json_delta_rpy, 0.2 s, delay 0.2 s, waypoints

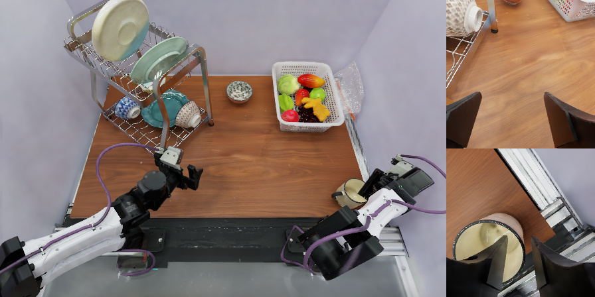R 142 -490 82, 48 -36 -80, -60 -80 0, 34. L 221 126 137, 86 -44 -27, -42 -90 13, 86. Camera -115 13 857, 49 0 -87, 0 -100 0

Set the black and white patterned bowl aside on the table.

{"right": {"position": {"x": -1.9, "y": 1.3, "z": 11.4}, "rotation": {"roll": -0.1, "pitch": 0.2, "yaw": -0.2}}, "left": {"position": {"x": 0.0, "y": -0.1, "z": 0.1}}}
